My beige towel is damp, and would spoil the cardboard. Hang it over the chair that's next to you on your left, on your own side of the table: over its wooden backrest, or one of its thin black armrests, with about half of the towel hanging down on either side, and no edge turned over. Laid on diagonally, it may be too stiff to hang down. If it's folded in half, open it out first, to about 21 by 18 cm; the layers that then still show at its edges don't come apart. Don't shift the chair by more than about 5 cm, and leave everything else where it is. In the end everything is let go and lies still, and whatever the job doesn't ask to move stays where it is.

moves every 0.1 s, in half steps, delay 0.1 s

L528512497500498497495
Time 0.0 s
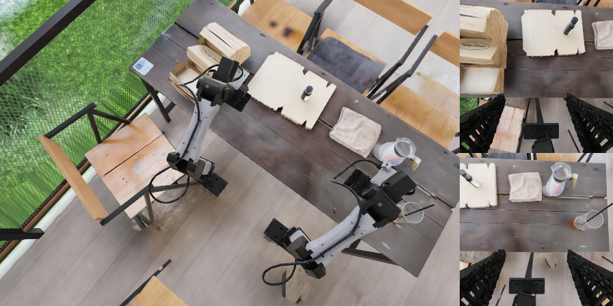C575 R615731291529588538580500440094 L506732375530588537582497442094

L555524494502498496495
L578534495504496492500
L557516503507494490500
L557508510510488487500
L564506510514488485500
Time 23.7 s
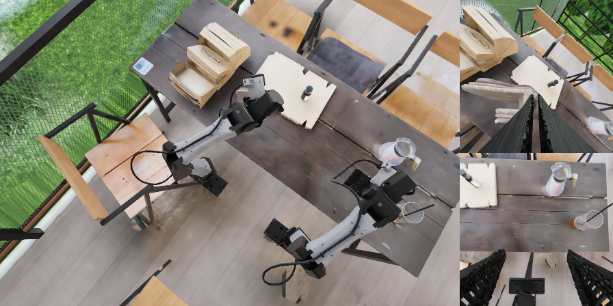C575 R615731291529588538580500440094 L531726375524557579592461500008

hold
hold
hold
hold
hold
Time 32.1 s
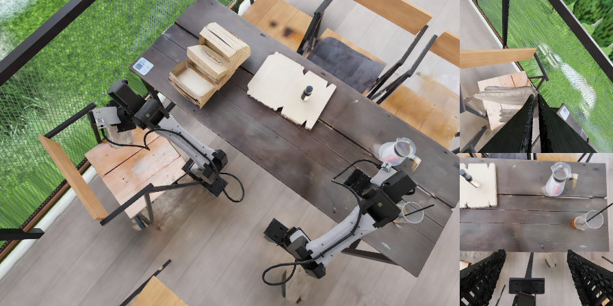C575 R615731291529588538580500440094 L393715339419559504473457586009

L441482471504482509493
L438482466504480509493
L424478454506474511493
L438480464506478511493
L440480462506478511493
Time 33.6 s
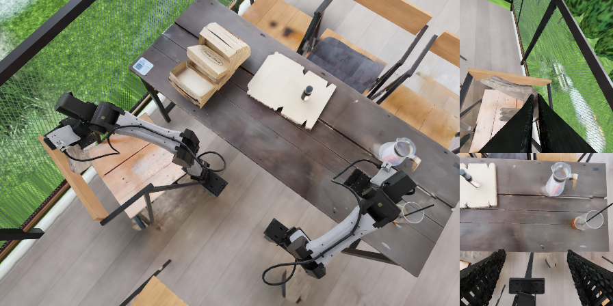C575 R615731291529588538580500440094 L364713319422557475444454569009

L481496477500488503493
L482496479500488503493
L483500480498488501493
L487504482498490501493
L493504483497492500493
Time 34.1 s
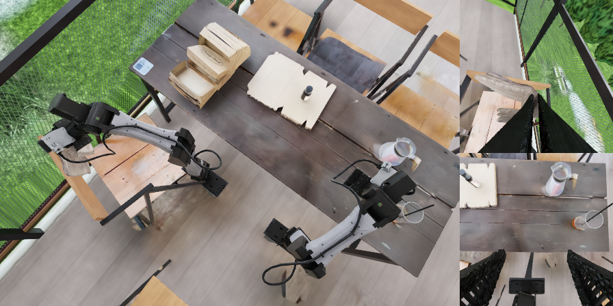C575 R615731291529588538580500440094 L361712317422556472442452566009

L498504487497492500493
L499504488497494500493
L497504490497494500493
L498504491
L498504491
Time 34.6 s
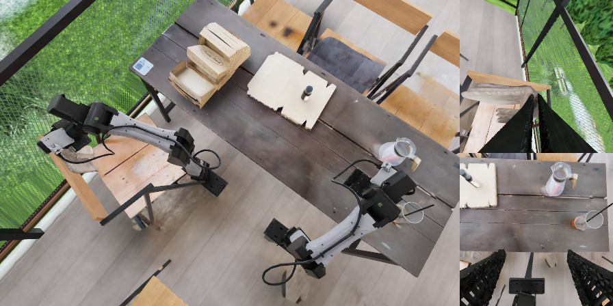C575 R615731291529588538580500440094 L361712316423556470441452565009

L498504494
L499502496
hold
hold
hold
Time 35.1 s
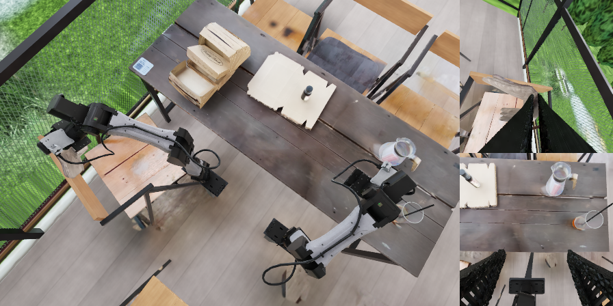C575 R615731291529588538580500440094 L360713315423556469440453564009

hold
hold
hold
hold
hold
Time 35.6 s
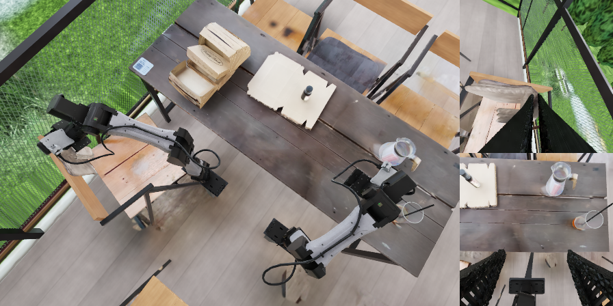C575 R615731291529588538580500440094 L360713315423556468440453564009

hold
hold
hold
hold
hold
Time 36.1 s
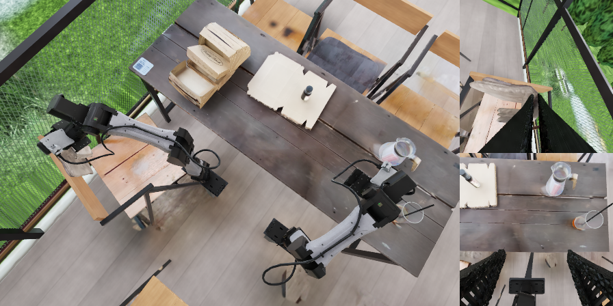C575 R615731291529588538580500440094 L360713315423556468440453564009

hold
hold
hold
hold
hold
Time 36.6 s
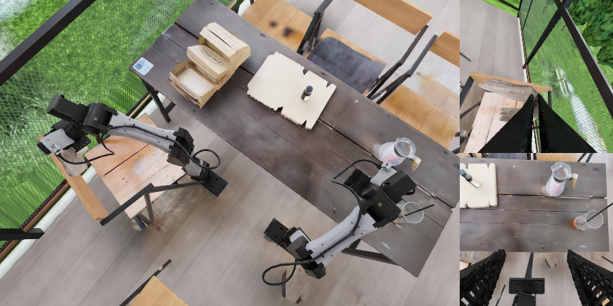C575 R615731291529588538580500440094 L360713315423556468440453564009

hold
hold
hold
hold
hold
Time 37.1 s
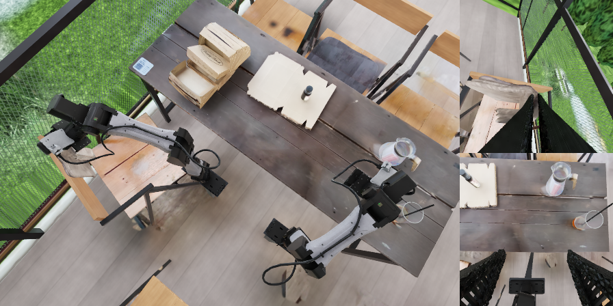C575 R615731291529588538580500440094 L360713315423556468440453564009

hold
hold
hold
hold
hold
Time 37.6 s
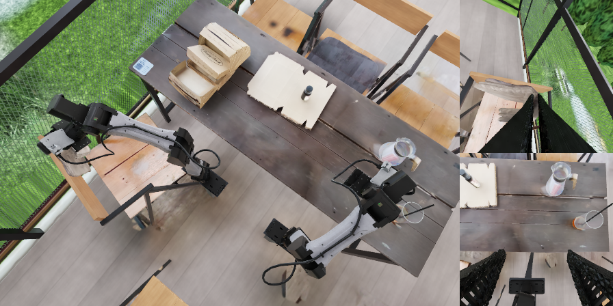C575 R615731291529588538580500440094 L360713315423556468440453564009

hold
hold
hold
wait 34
L479502481504500502493
L454504462508500507493
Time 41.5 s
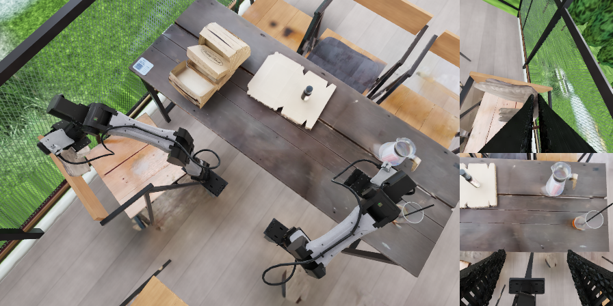C575 R615731291529588538580500440094 L360713314423556468439453564009

L453502463508500507493
L438492466508504514493
L431482471509506518493
L439472481508508521493
L435466473507506522493
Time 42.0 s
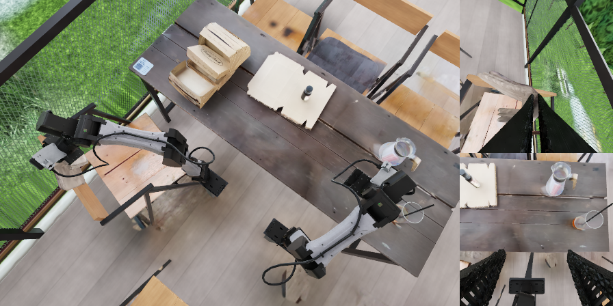C575 R615731291529588538580500440094 L351719304426559468435451558009

L438460476508508524493
L438458476508508524493
L452462486504508522493
L457462492503508520493
L459460495503508520493
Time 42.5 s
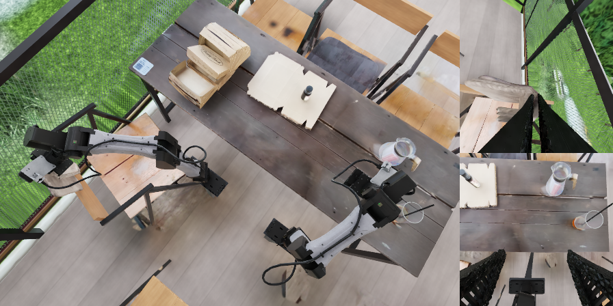C575 R615731291529588538580500440094 L344720298424557470437446556009

L458460494503508520493
L462462489501506519493
L467462492500506517493
L466458495500506517493
L469458495500506517493
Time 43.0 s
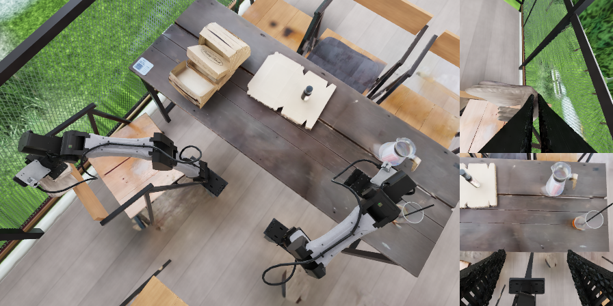C575 R615731291529588538580500440094 L340720295422557472439443554009

L471462494500506517493
L475466496499506516493
L477464499499506516493
L478462504497506517493
L481460504497506517493
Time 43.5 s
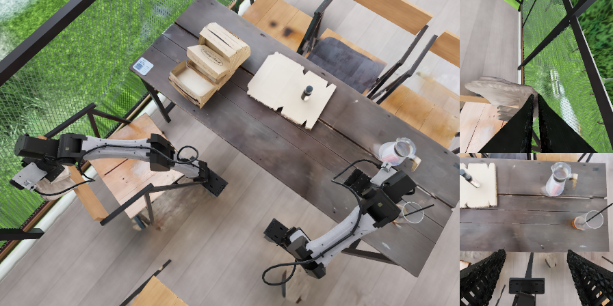C575 R615731291529588538580500440094 L338720294422556473439442554009

L482462503497506517493
L484462505496506515493
L485464504498506514493
L488468504497504512493
L491474502498502511493
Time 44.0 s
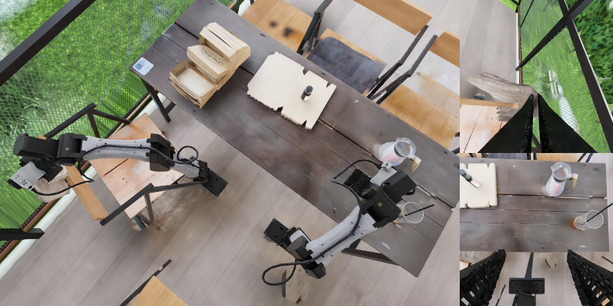C575 R615731291529588538580500440094 L336718294419553474443440555009

L494484502499502506493
L498492501
L500496500
hold
L502506499
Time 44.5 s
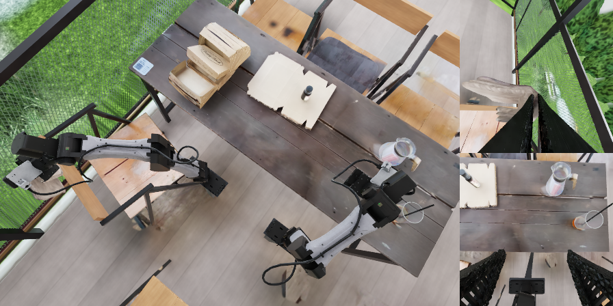C575 R615731291529588538580500440094 L336714294417549474445438556009

L502508499
L502508499
L502508499
L503506500
L503506500
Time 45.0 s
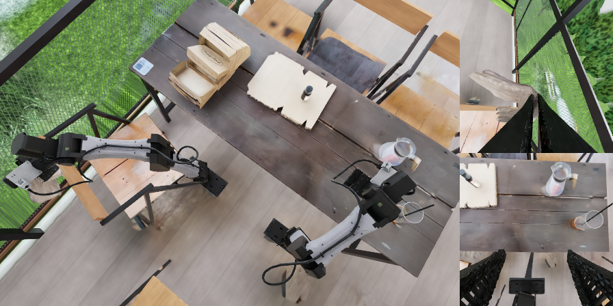C575 R615731291529588538580500440094 L335715294417550474445438556009

L503504500
L503504500
L503504500
L503506500
L503504500
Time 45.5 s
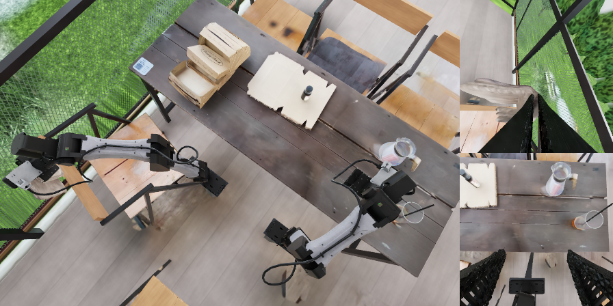C575 R615731291529588538580500440094 L335715294417550474445438556009

L501504502
hold
hold
hold
hold
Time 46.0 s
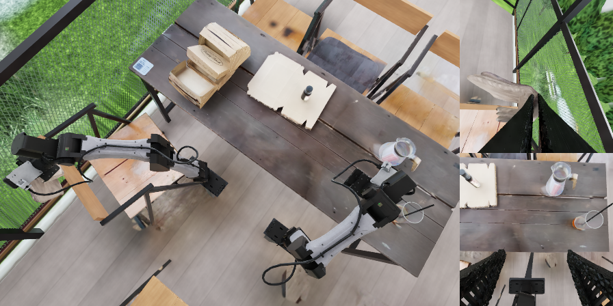C575 R615731291529588538580500440094 L336715294418550474444438556009

hold
hold
hold
hold
hold
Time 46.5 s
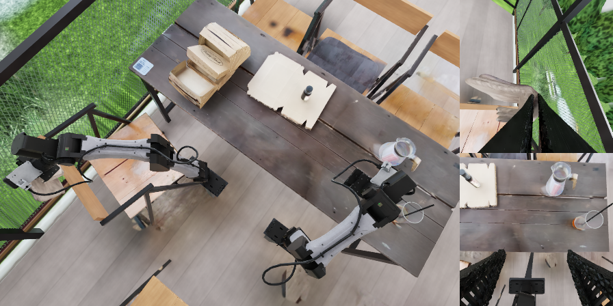C575 R615731291529588538580500440094 L336716294418551474444439556009

hold
hold
hold
hold
hold
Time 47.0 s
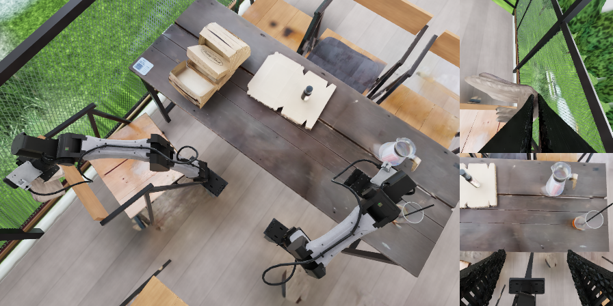C575 R615731291529588538580500440094 L336716294418551474444439556009

hold
hold
hold
hold
hold
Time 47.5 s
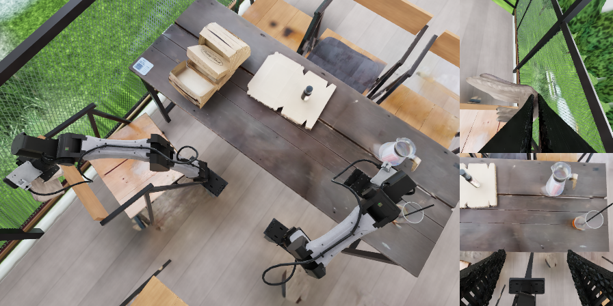C575 R615731291529588538580500440094 L336716294418551474444439556009

hold
hold
hold
hold
hold
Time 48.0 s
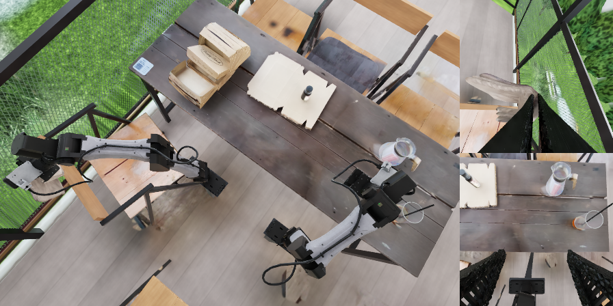C575 R615731291529588538580500440094 L336716294418551474444439556009

hold
hold
hold
hold
hold
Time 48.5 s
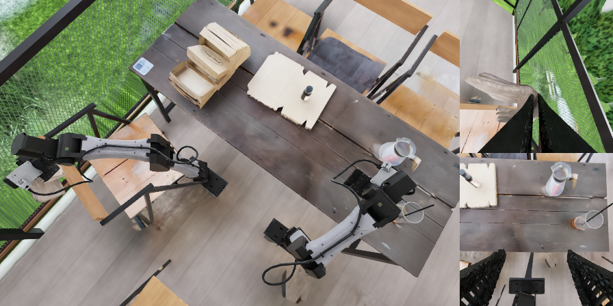C575 R615731291529588538580500440094 L336715294418551474444439556009

hold
hold
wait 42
L511528504501500502493
L520556510502500503493
L523552508
